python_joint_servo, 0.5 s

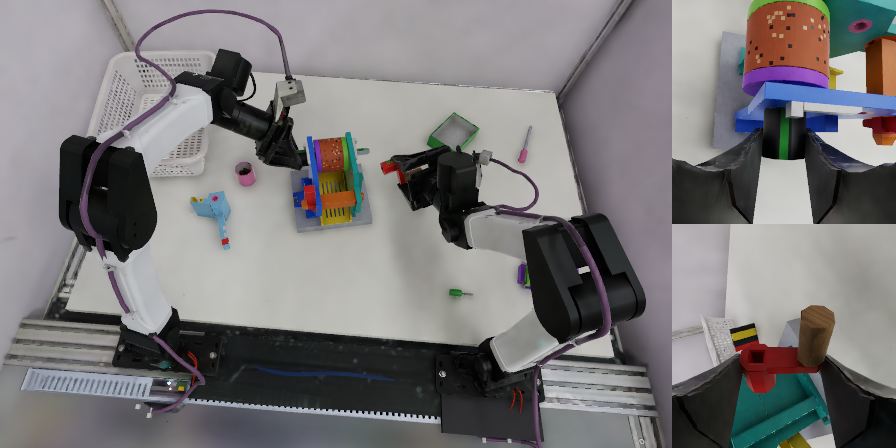R joints 20 94 39 26 0 80, 402 -130 91, 83 28 -49, -40 -32 -86, 64. L joints -13 110 89 -47 54 41, 374 92 153, 6 -84 -53, -92 -25 29, 32. Camera -122 -14 829, 46 2 -89, 7 -100 1
right.servo_j([0.342, 1.641, 0.673, 0.455, 0.009, 1.398])
right.gripper.move(0.064)
left.servo_j([-0.232, 1.920, 1.561, -0.819, 0.936, 0.718])
left.gripper.move(0.032)

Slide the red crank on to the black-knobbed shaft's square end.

right.servo_j([0.433, 1.621, 0.589, 0.725, 0.176, 1.636])
right.gripper.move(0.023)
left.servo_j([-0.234, 1.911, 1.545, -0.791, 0.957, 0.716])
left.gripper.move(0.000)
